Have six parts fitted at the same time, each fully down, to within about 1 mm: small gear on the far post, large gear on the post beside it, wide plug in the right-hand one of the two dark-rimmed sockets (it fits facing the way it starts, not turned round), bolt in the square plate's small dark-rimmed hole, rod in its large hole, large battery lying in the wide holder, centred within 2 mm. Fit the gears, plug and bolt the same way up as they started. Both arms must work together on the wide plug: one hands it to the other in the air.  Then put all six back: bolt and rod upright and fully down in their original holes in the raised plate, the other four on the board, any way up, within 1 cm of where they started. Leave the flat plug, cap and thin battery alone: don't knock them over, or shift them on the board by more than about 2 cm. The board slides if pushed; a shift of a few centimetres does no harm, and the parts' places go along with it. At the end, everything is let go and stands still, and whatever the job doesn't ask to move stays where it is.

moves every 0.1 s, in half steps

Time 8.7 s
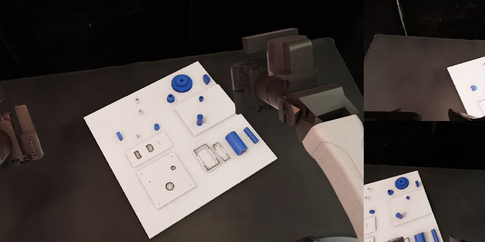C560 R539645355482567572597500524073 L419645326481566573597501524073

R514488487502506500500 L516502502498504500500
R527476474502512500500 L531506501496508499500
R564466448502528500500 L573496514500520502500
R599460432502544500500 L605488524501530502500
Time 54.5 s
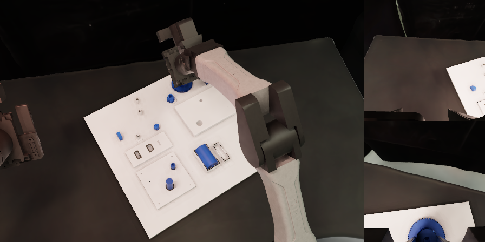C560 R500692399475581553590499543032 L419644326482566573597501523072

R500498502500500500466
R500498502500500500471
R500498502500500500471
R501498502500500500471
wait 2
R501472502502500500490
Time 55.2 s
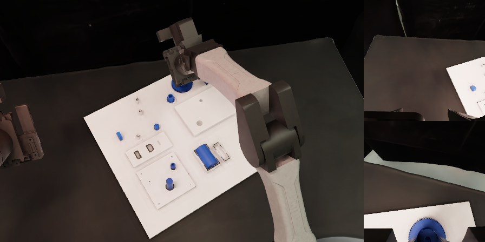C560 R501692399475581553590500543030 L419644326482566573597501523072

R502448500506500501490
R496396509515500506490
R491346518524500510490
R473320508528496513490
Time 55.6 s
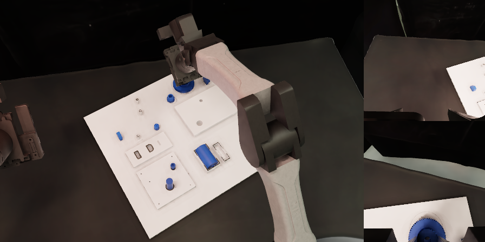C560 R501687397477583550590500543030 L419644326482566573597501523072

R458308494531492516490
R429356454529484515490
R399416417525474514490
R378472386519468513490
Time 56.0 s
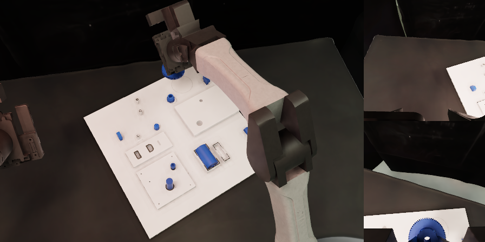C560 R492671393467574559587499549030 L419644326482566573597501523072

R381510372512466509490
R402526385510472509490
R421520404514476510490
R450520436510482509490
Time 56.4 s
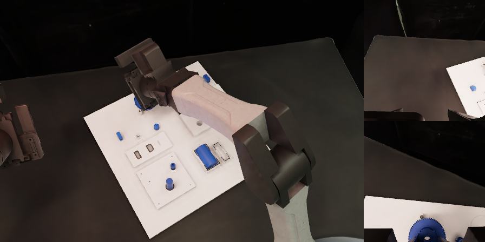C560 R475682376456571555578500563030 L419644326482566573597501523072

R472524456507488506490
R487510476505492503490
R494502484504496501490
R493496488
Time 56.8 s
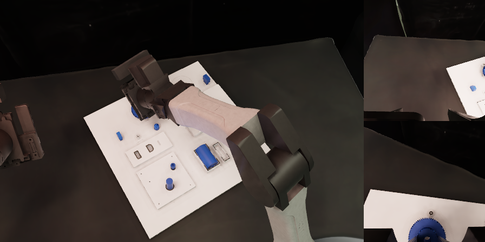C560 R474686373454570555576500565030 L419644326482566573597501523072

R493496488
R493498488
R493498486
R493498486
R493498486
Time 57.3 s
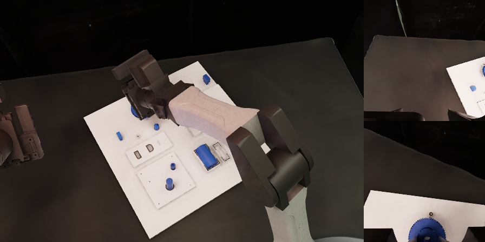C560 R473686374454570555576500565030 L419644326482566573597501523072

R493498486
R493494486
R494488492
R497484497
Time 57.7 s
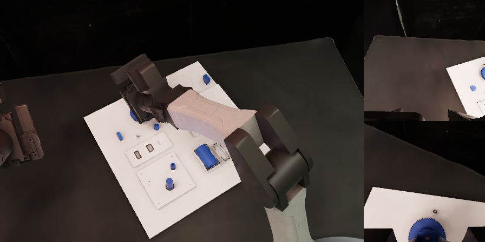C560 R473687372453570554576500566030 L419644326482566573597501523072

R500484500
R500484500
R500486500
R500486502
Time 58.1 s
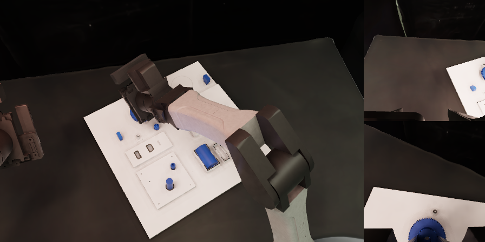C560 R473687372453570554575499566030 L419644326482566573597501523072

R500490502
R500494502
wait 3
R500502502498500500490
R500506502
R502520499495500497490
R505534495493500494490
R507538496491500494490
R508542494491500494490
R505538497493500494490
R504536499493500494490
R501534502495500497490
R497530505497500497490
R496532507495500497490
